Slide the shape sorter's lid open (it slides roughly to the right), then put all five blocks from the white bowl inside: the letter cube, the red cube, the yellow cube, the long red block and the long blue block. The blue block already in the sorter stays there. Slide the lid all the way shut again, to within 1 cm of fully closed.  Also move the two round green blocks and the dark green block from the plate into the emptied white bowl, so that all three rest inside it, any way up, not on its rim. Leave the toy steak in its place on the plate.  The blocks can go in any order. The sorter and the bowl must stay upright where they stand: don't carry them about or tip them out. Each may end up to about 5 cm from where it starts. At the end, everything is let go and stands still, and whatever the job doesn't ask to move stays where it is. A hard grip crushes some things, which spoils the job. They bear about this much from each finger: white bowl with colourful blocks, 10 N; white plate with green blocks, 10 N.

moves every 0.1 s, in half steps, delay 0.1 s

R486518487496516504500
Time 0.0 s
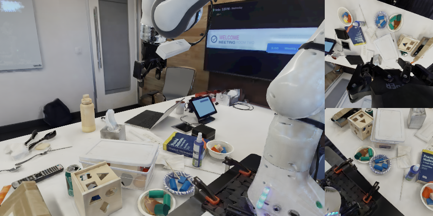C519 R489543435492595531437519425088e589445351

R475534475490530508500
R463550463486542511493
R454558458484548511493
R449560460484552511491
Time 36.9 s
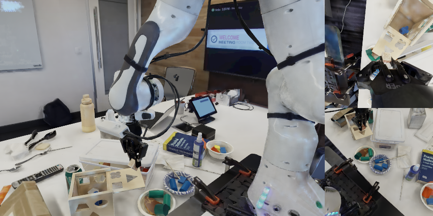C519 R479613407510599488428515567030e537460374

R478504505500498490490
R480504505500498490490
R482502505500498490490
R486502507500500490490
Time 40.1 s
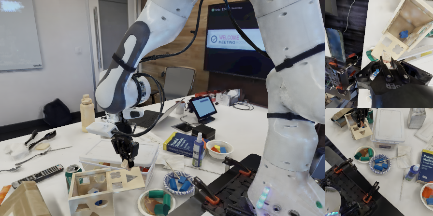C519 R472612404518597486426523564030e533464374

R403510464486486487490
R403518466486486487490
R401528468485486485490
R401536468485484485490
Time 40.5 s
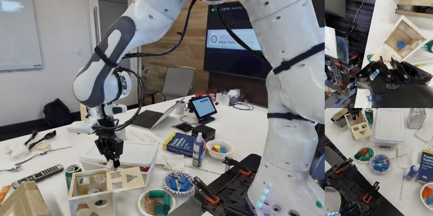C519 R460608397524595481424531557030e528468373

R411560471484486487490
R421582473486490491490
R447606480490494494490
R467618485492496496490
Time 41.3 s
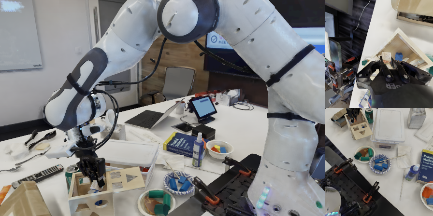C519 R449626391534591478422541548030e513488375

R480596489494504506490
R480588491494504506490
R480582491494504508490
R482580491494504508490
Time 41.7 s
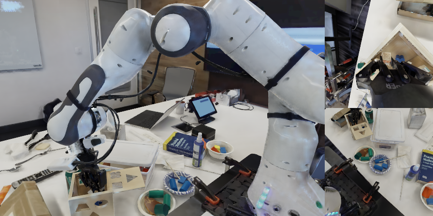C519 R449635391535591478422541548030e510495375

R484566491494504508490
R486550491494504506490
R484538491494504506514
R484530491494504506507
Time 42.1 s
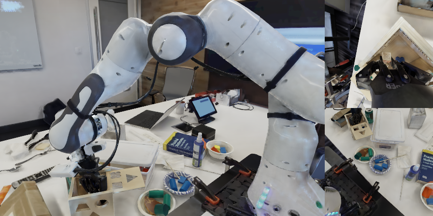C519 R449642391535591478422541548030e509499376

R484528489494504506507
R486528489494504506500
R490528494494504506500
R494522496
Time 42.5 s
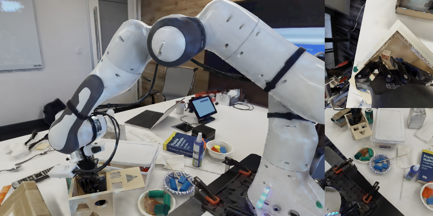C519 R448643390533591476422540548037e508500376

R496512500
hold
R498496498
R498494498
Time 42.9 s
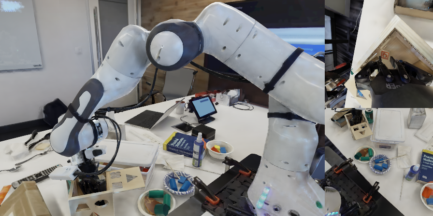C519 R447646390531591474422540548037e508502378

R502494498
R504496498
R508490498500500496500
R514484499
R516456497
R518428497
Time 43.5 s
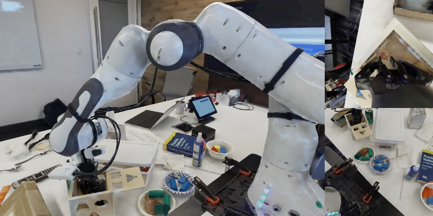C519 R447646390531592474422540548037e508502378

R514392501
R514366505
R512350512
R511346518504498496500
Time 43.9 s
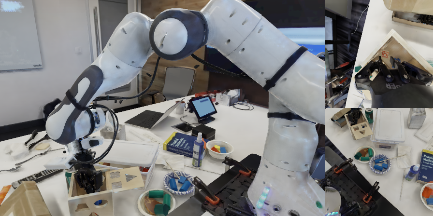C519 R444634390530592473421540548037e510495377

R519390515506498494500
R530434509506498494500
R536472505506500492500e516470499
R538494505506500490500e510482500
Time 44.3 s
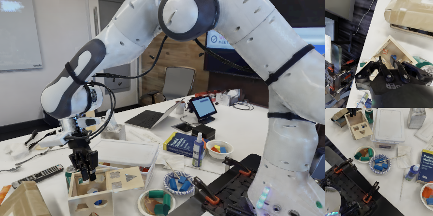C519 R442618391528592472420538547037e515486377

R534498505506500490500
R526496503506500492500
R520492501504500494500
R512488500
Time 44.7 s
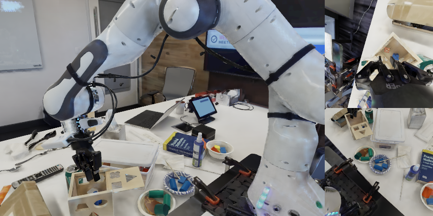C519 R445619392531592475421540548037e515486377

R506488500
R504492500
hold
hold
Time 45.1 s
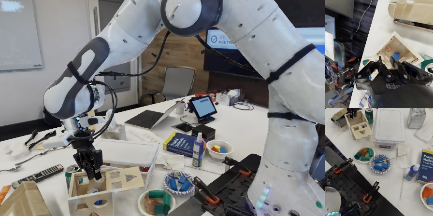C519 R446617392532592476422540548037e516484377

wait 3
R496502500
R496502500
R496502500
R496502502
R496502502
R496502502
R496502502
R496502502
R496502502
R496502502
R521498519504504504500
R545494538510508506500
R549492538510510508500
R566484545514512511500
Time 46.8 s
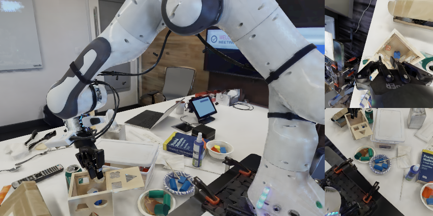C519 R448618394531592476423539550037e517483377

R578476545516514513500
R588472549516514513500
R596470550518516513500
R598468550517516515500
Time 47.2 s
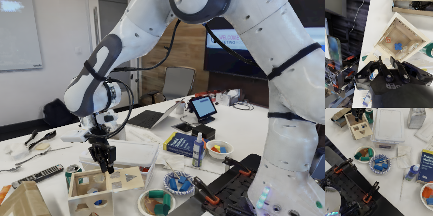C519 R456617403526595480424532557037e522476378

R598468550517516515500
R598468548517516515500
R598468548517518517500
R596468548515518517500
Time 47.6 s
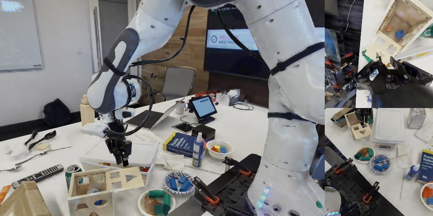C519 R468615411519597486427524564037e529468378

R596468548515518517500
R596466550515518517500
R594466550515516517500
R594466550515516519500
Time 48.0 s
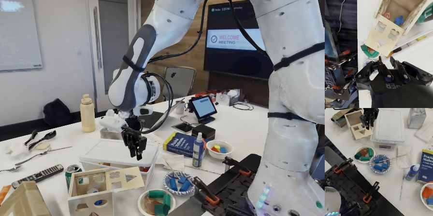C519 R480613420512599492432514572037e536462378

R592466549513516519500
R590466547513516519500
R590466547509516514500
R590466549508514512500
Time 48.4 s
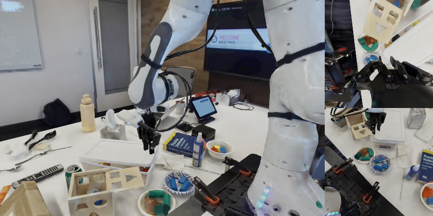C519 R492611429505600497438505578037e544457380

R588466549506514510500
R588466551504514508500
R588466551504514508500
R586468551504514506500
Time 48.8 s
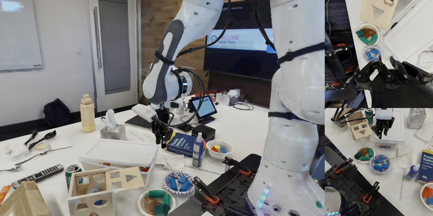C519 R504608437503600499445503584037e550454382

R586468551504514506500
R584470549504514506500
R582470547502512506500
R582472547502514506500
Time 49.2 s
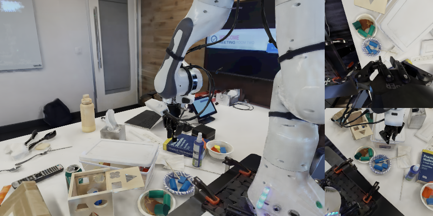C519 R515606445503600499451502587037e555452384

R584472549502514506500
R584472547502514504500
R584476547498514504500
R582478545494516506500
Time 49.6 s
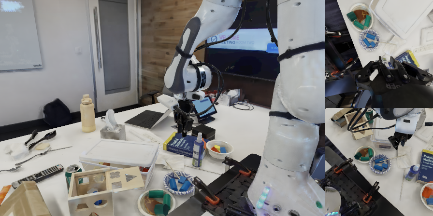C519 R528603455502600500460501591037e560451386

R578480545492516506500
R574482553488518506500
R572486557482520507500
R570490561480522505500
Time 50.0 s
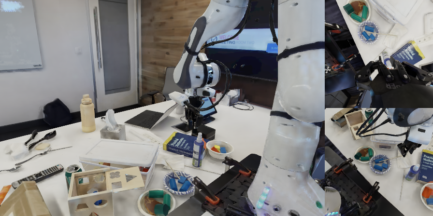C519 R541602462502600496468505595037e563452389

R570502567480520503505
R569512569482518501505e484532561
R567520569484514501500e479538567
R561532570484514501506
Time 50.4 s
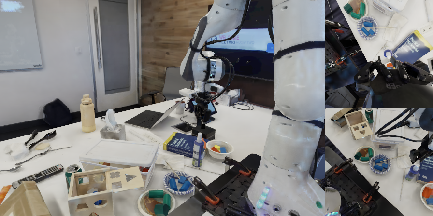C519 R552601470500599486477514596042e563454396

R555540570484514501506
R549546570486514501505
R543558570484514501508
R538568567484514501508
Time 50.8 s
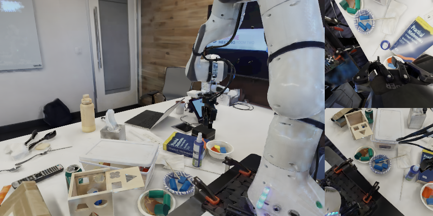C519 R563606479500598478485522596048e560461406

R536574567484514501508
R533578569482514501509
R533580569482516499508
R530574567484516499506
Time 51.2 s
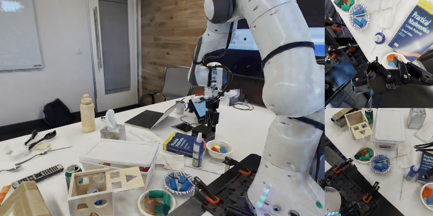C519 R570615486499595469493531595061e558472418

R520558555488512502500
R514548549492510502500
R510538542496508502500
R508532540500506504500
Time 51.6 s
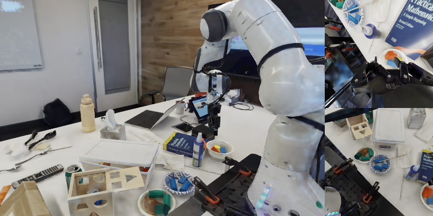C519 R575624492499593462497538593065e558484428

R507528534500506504500
R505522530500504504500
R503518526502504504500
R499516524502504504500
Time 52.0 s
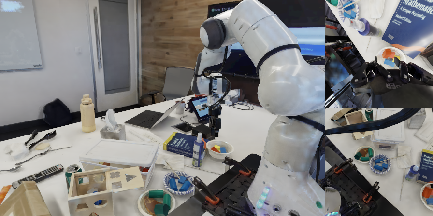C519 R578627495499592462498538592065e559488431

R499514522502504504500
R499514520502504506500
R499514520502504506500
R497510516500504506500
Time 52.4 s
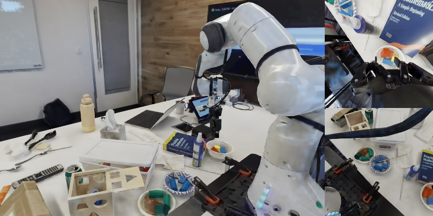C519 R579630497500592462499538592065e560491433

R493506514500502506500
R492504512
R490502510
R490502508502502506500
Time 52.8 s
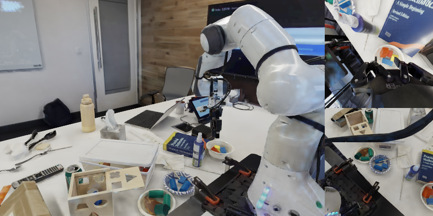C519 R580631498499592461499539592065e561493434

R490500508502502506500
R492500506
R496500504
hold
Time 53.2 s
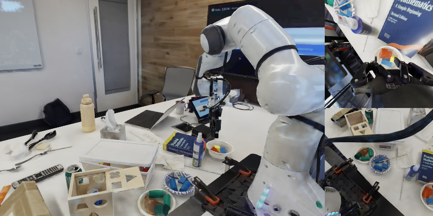C519 R579631499497592462500538592065e561493434

hold
hold
hold
hold
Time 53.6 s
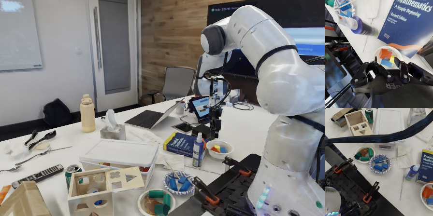C519 R579631499496592462499538592065e561494434

R496526496498502492500
R494552490497504486500
R495574482497504486500
R499590476498502488500
R503578480502502490500
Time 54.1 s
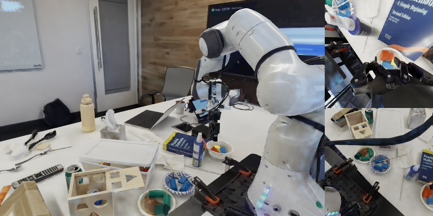C519 R577637497498591459500541591065e560497435

R504562488504502492500
R506534496506502494500
R504514502506502494500
R502502506506502496500
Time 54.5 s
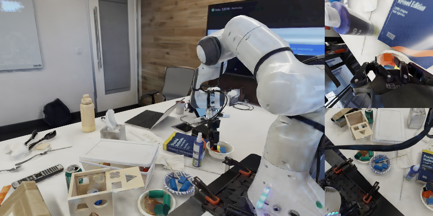C519 R578646493500591458501542591065e558503437

R502500506506502496500
R502500506506502496500
R502500506506502496500
R502500506506502496460
R502498502504502496460
